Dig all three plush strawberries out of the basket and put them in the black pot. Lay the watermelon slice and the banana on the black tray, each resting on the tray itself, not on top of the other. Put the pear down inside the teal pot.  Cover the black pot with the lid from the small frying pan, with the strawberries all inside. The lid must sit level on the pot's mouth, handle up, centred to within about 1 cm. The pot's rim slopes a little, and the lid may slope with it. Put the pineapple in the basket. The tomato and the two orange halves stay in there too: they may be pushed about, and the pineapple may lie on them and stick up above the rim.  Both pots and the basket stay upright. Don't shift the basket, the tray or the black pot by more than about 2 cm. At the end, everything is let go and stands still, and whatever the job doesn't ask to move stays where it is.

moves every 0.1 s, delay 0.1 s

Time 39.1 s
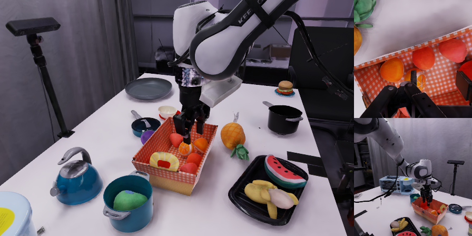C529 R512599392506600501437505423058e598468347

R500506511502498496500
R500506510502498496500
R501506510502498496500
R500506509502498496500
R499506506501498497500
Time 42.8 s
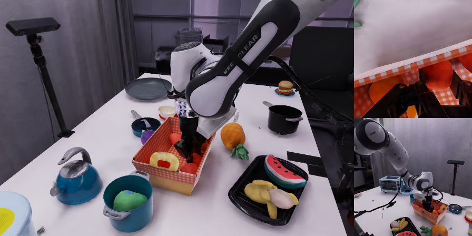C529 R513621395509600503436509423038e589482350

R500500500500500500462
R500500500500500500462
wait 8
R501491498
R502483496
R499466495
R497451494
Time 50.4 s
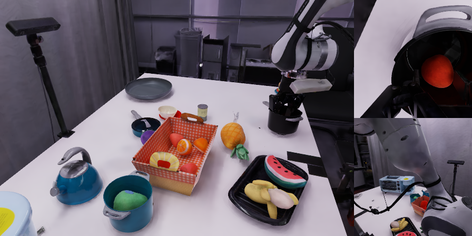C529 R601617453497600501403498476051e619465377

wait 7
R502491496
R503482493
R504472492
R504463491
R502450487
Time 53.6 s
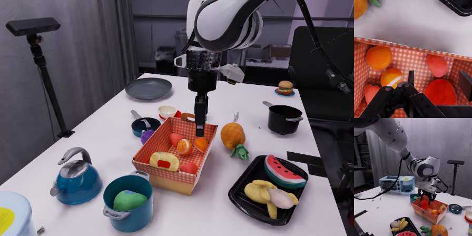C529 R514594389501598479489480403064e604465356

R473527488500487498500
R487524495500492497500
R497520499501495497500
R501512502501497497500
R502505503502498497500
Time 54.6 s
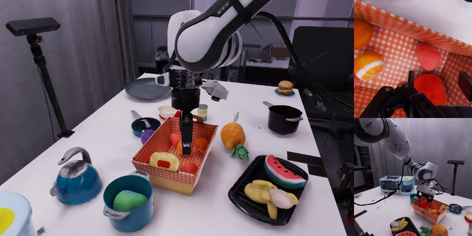C529 R506603383503597478502478403064e597474357

R502500501
hold
hold
hold
hold
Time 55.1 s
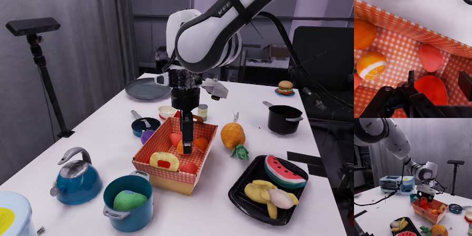C529 R507603384505598479503479402064e597474357

hold
hold
hold
R498510498
R497521496
R498533494501499500500
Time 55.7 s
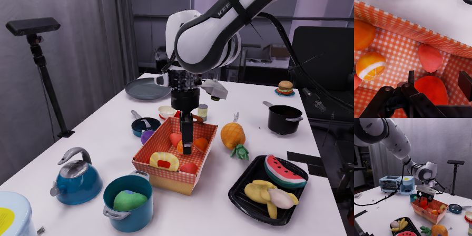C529 R507604383505598479502479402064e596475357

R498541493
R497544493
R497544494502499503500
R496534497501499503500
R496525499501499503500
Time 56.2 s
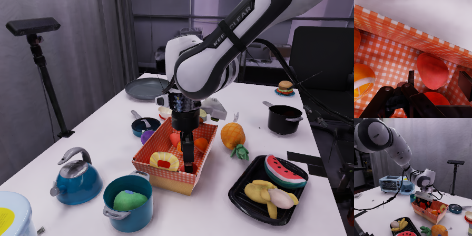C529 R508618380507597479503479402064e592481358

R497513501501499503500
R499505501501499503500
R499501502501499503500
R498500502501499503500
R499500502501499503500
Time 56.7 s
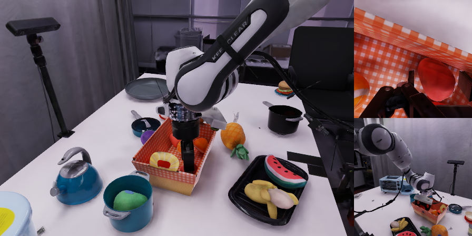C529 R508622379507597479503479402064e590484358

R499500502501499503500
R499500502501499503500
R499500502501499503500
R500500501501499502460
R502500500500499502460
R503500499500499501460
R503499499500500501460
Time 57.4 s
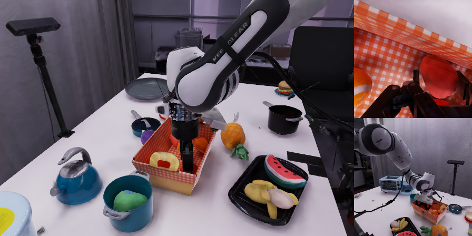C529 R507623379505598480504480402047e590484358

R503498499499500500460
R503497500499501500463
R502497500499501500463
R502497500499501500463
R502498500
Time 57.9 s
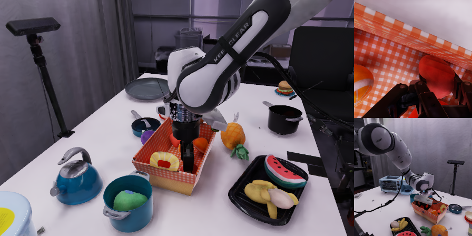C529 R508623379505598480504480402036e591484358

hold
hold
hold
hold
hold
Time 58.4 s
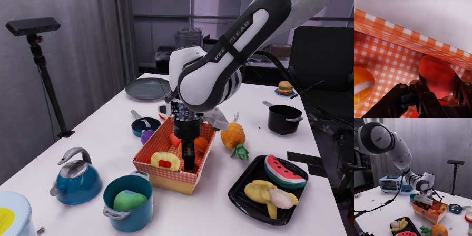C529 R508622379504598480503480402036e591483358

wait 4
R501491501
R504483502
R503467507
R503454511
R505437519500502499490
R507425526500503498490
R522426537501508497490
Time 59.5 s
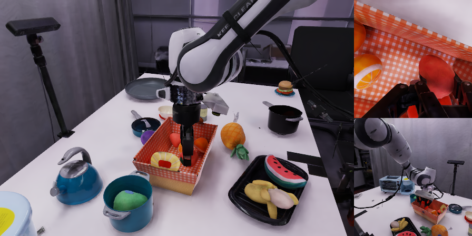C529 R507609382503598479503479402036e596476358

R535431545502513497490
R552449551502517496490
R565464553502520496490
R575481550501522496490
R579491547501524496490
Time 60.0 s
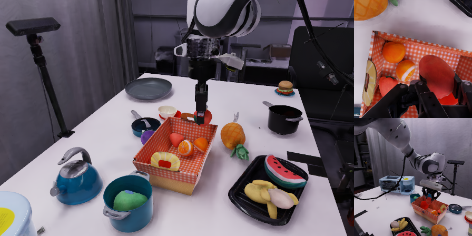C529 R520587401501598480488480403036e608463359

R580496545501525497490
R578498545501525497490
R576498545502526498490
R575498546502526498490
R574498547502526499490
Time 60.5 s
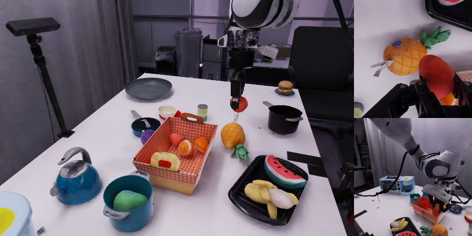C529 R549586419499598479461481410036e619455361

R573498547502526499490
R573498548502525499490
R572498548501525499490
R569501548501523499490
R567504548501522498490
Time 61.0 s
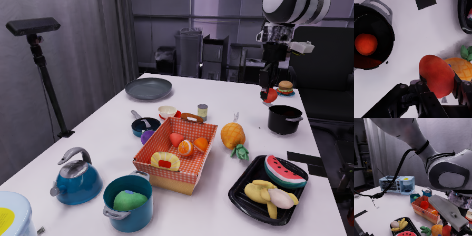C529 R578586437494598480436481425036e628452365

R558511543501518498490
R549517539501515498490
R532526531501511498490
R518533527501508498490
R508532519502505498490
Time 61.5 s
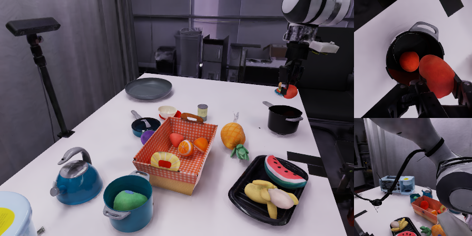C529 R599589448491598481422481441036e633453369

R502527514502502498490
R499518513
R497510513
R497506513
R497504514
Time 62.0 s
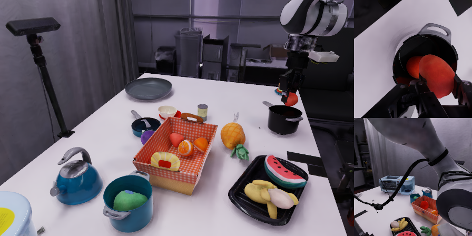C529 R601596449491598481420482443036e630456373

R497504514
R497504513
R497504512
R498504509
R499503505
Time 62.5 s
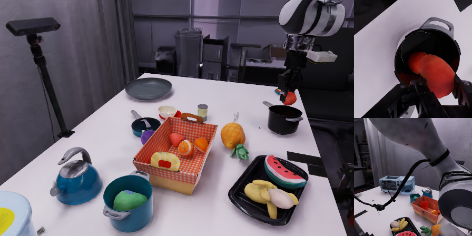C529 R600597451492598483420483443036e629457374

R500502502
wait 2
R500498499
R500498499
R500498499
R500498499
R500498499
R500498499
R500498498
R498506495500492501490
R496513492500483502490
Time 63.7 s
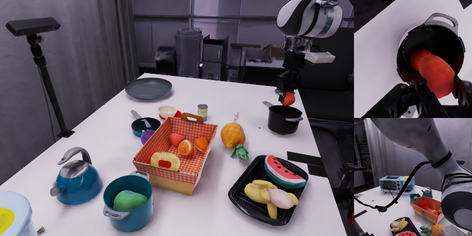C529 R600598453492598483420483442035e628458375

R495522489500482502490
R497530487500484502490
R500533489500490500490
R501532491500494500490
R501528494500497500490
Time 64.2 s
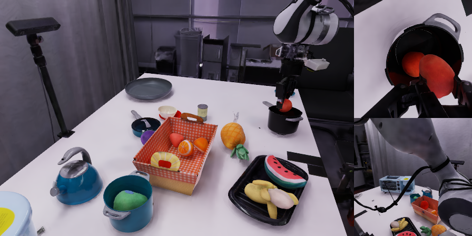C529 R598604449492598481431481430035e627460377

R501525495
R501522496
R501520497
R503515496
R505511495
